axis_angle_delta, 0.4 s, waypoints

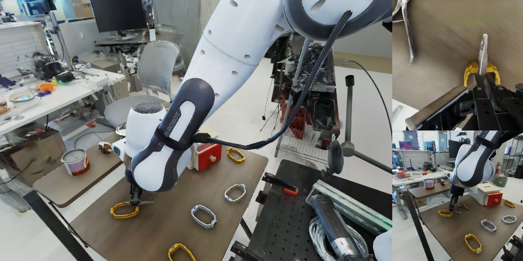R 665 141 42, 20 12 -97, -62 78 -3, 8. Camera 272 421 611, 43 -71 -56, -86 -52 0

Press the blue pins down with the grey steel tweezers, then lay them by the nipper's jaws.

position: -2.7 -4.7 2.6; rotation: -0.25 0.15 0.96 21.7; gripper: 0.0
